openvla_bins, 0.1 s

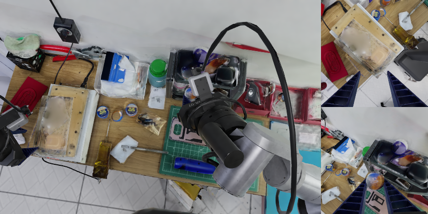R 80 -31 770, -28 -47 83, 92 -37 10, 34. L -347 87 795, 34 0 94, 61 76 -22, 57. Camera 961, 0 -27 -96

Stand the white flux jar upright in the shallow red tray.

133 132 136 123 127 124 67 128 128 128 128 128 128 142
